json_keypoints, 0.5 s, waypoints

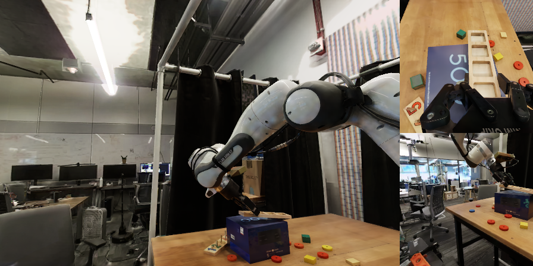R 619 -32 164, -16 -71 -68, -98 19 4, 53. Camera -66 501 370, 90 -40 15, -40 -92 -3
{"arm": {"points": [638.5, 54.1, 245.9, 654.9, -38.5, 163.0, 583.5, -24.9, 165.6]}}

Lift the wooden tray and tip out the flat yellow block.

{"arm": {"points": [657.3, 91.1, 223.5, 654.3, -7.0, 152.6, 623.0, -1.0, 152.8]}}
